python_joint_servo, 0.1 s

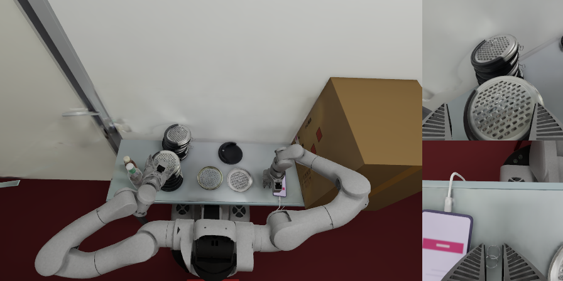R joints 51 -70 -157 -119 -28 45 51, 354 -307 17, -1 0 -100, -4 100 0, 24. L joints 160 68 -94 -167 -124 54 56, 368 264 221, 78 1 -62, -30 -87 -38, 119. Camera -152 25 1295, 53 0 -85, 4 -100 3
right.servo_j([0.896, -1.218, -2.740, -2.073, -0.486, 0.791, 0.882])
right.gripper.move(0.024)
left.servo_j([2.786, 1.184, -1.643, -2.915, -2.162, 0.941, 0.976])
left.gripper.move(0.119)

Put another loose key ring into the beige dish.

right.servo_j([0.887, -1.215, -2.736, -2.073, -0.491, 0.781, 0.878])
